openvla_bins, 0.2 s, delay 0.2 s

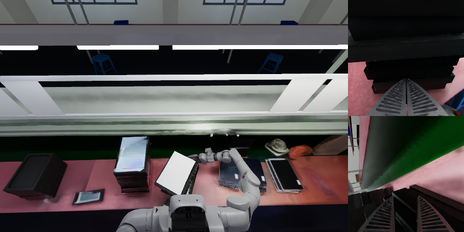R 142 393 1347, -81 23 54, 50 74 44, 48. L -19 659 1186, 39 -25 89, 89 35 -29, 0. Camera 1399, 1 -66 -75

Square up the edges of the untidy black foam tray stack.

128 128 128 128 128 128 105 128 128 128 128 128 128 0
